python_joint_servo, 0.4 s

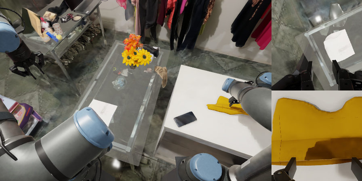R joints -119 -106 -116 -48 90 -10, 378 -668 126, 0 0 -100, -34 -94 0, 88. L joints -47 -75 -88 -107 90 -7, 357 457 503, -1 -1 -100, 76 -65 0, 36. Camera -95 -11 1031, 56 2 -83, 1 -100 -2
right.servo_j([-2.080, -1.852, -2.029, -0.830, 1.575, -0.179])
right.gripper.move(0.088)
left.servo_j([-0.818, -1.313, -1.535, -1.869, 1.575, -0.131])
left.gripper.move(0.036)

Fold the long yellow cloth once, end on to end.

right.servo_j([-2.088, -1.859, -2.034, -0.818, 1.575, -0.194])
left.gripper.move(0.035)
